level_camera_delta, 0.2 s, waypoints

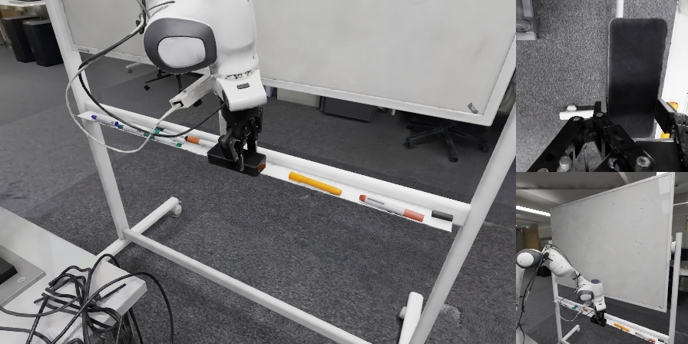R -25 374 619, 8 99 14, 47 -16 87, 53. Camera 479, 0 55 83, 100 0 0

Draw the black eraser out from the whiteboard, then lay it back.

R527513539502502499459
